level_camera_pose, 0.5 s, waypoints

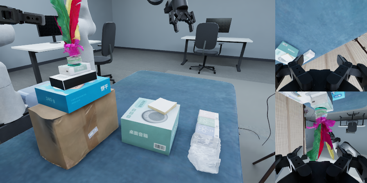R -234 -2 416, 83 13 54, -54 1 84, 85. L 240 40 864, 18 90 -40, 92 0 40, 85. Camera 373, 0 41 91, 100 -1 0
R441499354583513554446501584085 L560510466518590460592500540085

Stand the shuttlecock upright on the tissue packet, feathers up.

R437497351583515554446499584085
